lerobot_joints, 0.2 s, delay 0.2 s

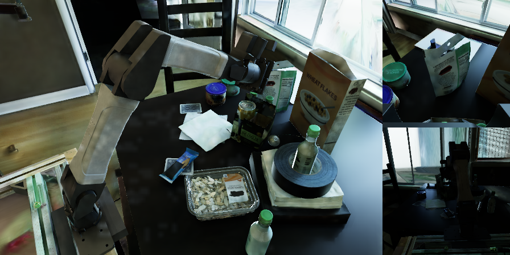R joints 5 126 98 -1 -14 -8, 600 88 182, 81 32 -49, 36 -93 -1, 44. Camera 56 -397 634, 39 64 -66, 84 -54 -2
{"j1.pos": 5.0, "j2.pos": 126.4, "j3.pos": 97.6, "j4.pos": -1.4, "j5.pos": -14.0, "j6.pos": -7.7, "grip.pos": 59}

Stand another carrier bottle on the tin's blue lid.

{"j1.pos": 5.1, "j2.pos": 128.5, "j3.pos": 95.2, "j4.pos": 4.3, "j5.pos": -15.1, "j6.pos": -7.6, "grip.pos": 63}
